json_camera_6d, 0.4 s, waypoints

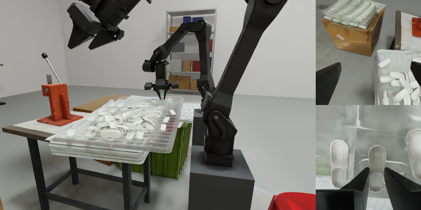R 27 -42 1047, 8 92 39, -99 4 10, 16. L -192 -154 473, -74 60 31, 18 -26 95, 86. Camera 339, 0 -97 -25
{"right": {"position": [0.027, -0.042, 1.047], "rotation": [-0.080, 0.391, -0.917, -0.994, 0.042, 0.104], "gripper": 0.016}, "left": {"position": [-0.192, -0.154, 0.473], "rotation": [-0.649, -0.755, -0.088, 0.179, -0.264, 0.948], "gripper": 0.086}}

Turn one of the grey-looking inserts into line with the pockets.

{"right": {"position": [0.024, -0.068, 1.036], "rotation": [-0.081, 0.388, -0.918, -0.994, 0.039, 0.104], "gripper": 0.012}, "left": {"position": [-0.192, -0.154, 0.473], "rotation": [-0.649, -0.756, -0.088, 0.179, -0.264, 0.948], "gripper": 0.086}}
